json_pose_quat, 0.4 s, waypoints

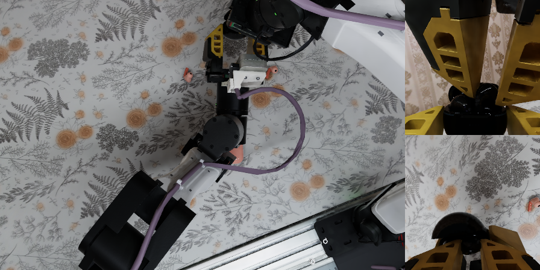R 390 -186 185, 37 6 -93, -59 -76 -29, 15. L 393 -172 159, 87 -38 30, -36 -92 -14, 49. Camera 133 -6 762, 18 -8 -98, -36 -93 1
{"right": {"position": [0.390, -0.186, 0.185], "rotation": [0.094, -0.922, 0.335, -0.168], "gripper": 0.015}, "left": {"position": [0.393, -0.172, 0.159], "rotation": [0.108, 0.568, -0.163, 0.799], "gripper": 0.049}}

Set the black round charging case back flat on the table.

{"right": {"position": [0.389, -0.187, 0.183], "rotation": [0.092, -0.923, 0.336, -0.165], "gripper": 0.012}, "left": {"position": [0.393, -0.173, 0.159], "gripper": 0.043}}
